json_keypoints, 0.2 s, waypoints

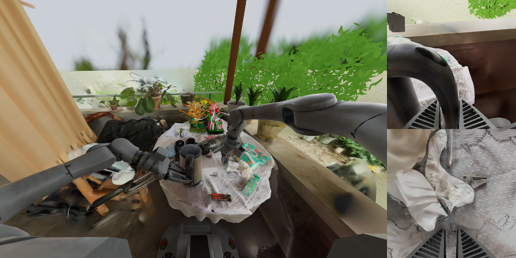R 450 -198 19, 9 6 -99, -59 81 -1, 15. L 229 53 153, -5 -86 -50, -100 6 0, 25. Base. Camera -115 26 625, 87 0 -50, 0 -100 0
{"right": {"points": [439.1, -204.9, 137.9, 460.2, -212.1, 18.7, 439.9, -184.0, 18.4]}, "left": {"points": [235.0, 156.4, 213.5, 206.6, 54.0, 153.4, 251.2, 51.4, 153.4]}, "base": [0.0, 0.0, 0.000]}

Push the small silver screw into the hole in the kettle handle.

{"right": {"points": [438.6, -203.9, 137.2, 459.3, -210.5, 17.9, 439.3, -182.9, 17.8]}, "left": {"points": [235.0, 156.5, 213.4, 210.4, 53.8, 153.4, 247.6, 51.6, 153.5]}, "base": [-0.1, 0.0, 0.000]}
